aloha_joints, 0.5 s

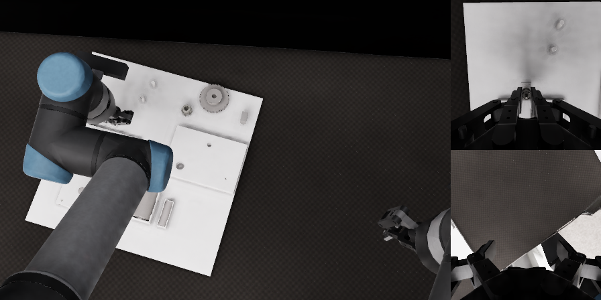R joints -203 -116 116 -89 -91 17, 328 -247 310, -1 -1 -100, -64 -77 1, 85. L joints -191 -64 109 -142 -90 4, 611 266 51, 12 -3 -99, -25 -97 0, 12. Camera 239 20 1111, 28 1 -96, 4 -100 0
[-3.333, -1.118, 1.897, -2.482, -1.578, 0.063, 0.14, -3.542, -2.032, 2.031, -1.560, -1.584, 0.289, 1.00]

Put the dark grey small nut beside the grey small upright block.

[-3.337, -1.073, 1.795, -2.309, -1.569, 0.059, 0.00, -3.542, -2.032, 2.031, -1.560, -1.584, 0.289, 1.00]
